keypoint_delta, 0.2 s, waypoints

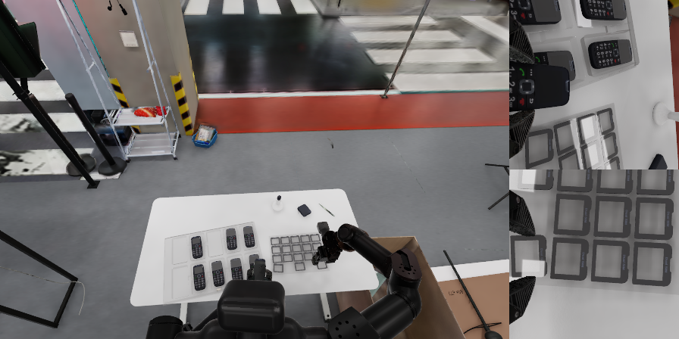R 344 1243 449, 3 100 2, 99 -3 10, 47. L 34 1217 408, 5 70 71, 100 -1 -7, 54. Camera 1279, 1 76 65, 100 -1 0

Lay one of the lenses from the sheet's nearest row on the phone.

R501481502506500503491501502 L500500500476500502524500498
